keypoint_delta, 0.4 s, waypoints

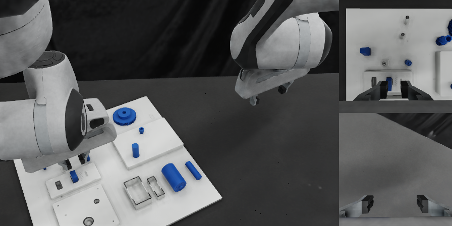R 247 601 680, 0 100 0, 88 0 48, 76. L -211 649 507, 0 100 0, 88 0 48, 22. Camera 706, 0 70 71, 100 0 0

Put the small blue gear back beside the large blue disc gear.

R500500500496500498504500502 L494507484504500503496500499
